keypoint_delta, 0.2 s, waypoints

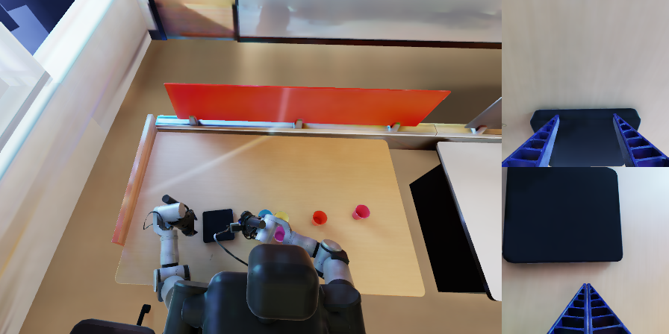R -62 1285 328, -53 79 30, -10 -41 91, 3. L -289 1286 302, 17 99 2, -12 0 99, 64. Camera 1337, 0 89 45, 100 0 0

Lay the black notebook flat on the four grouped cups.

R480533495500499502501503494 L522531504500501503501499494
